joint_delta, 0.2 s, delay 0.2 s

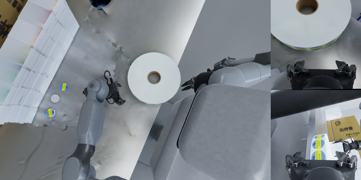R joints 57 -51 -152 64 -100 26 84, 19 -302 36, 67 72 -17, 26 -1 97, 89. L joints -4 -79 66 -79 -2 15 68, 330 -123 67, -30 -24 -92, -65 76 1, 89. Camera 193 10 1230, 7 -15 -99, -92 -40 0

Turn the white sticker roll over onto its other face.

L493591487377490561492500
